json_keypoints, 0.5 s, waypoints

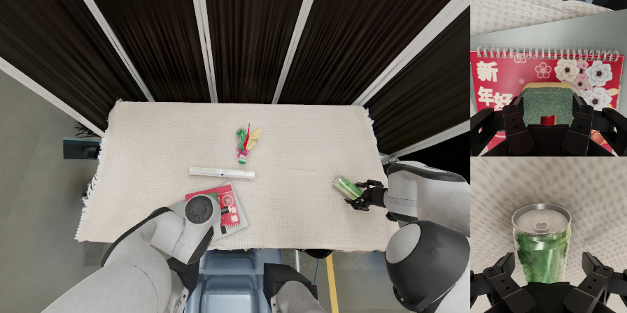R 433 -509 27, 26 35 -90, -79 61 0, 85. L 292 92 51, 1 1 -100, -32 95 0, 56. Camera 259 -1 859, 34 3 -94, 8 -100 0
{"right": {"points": [401.9, -550.3, 134.9, 474.8, -540.7, 26.6, 391.7, -477.0, 26.9]}, "left": {"points": [290.5, 91.7, 170.8, 279.8, 128.3, 50.9, 303.7, 56.6, 50.7]}}

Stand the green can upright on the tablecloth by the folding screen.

{"right": {"points": [405.6, -555.2, 131.5, 457.2, -530.0, 23.1, 416.8, -499.1, 23.0]}, "left": {"points": [293.5, 90.5, 192.4, 277.4, 139.0, 72.3, 310.2, 41.4, 72.6]}}
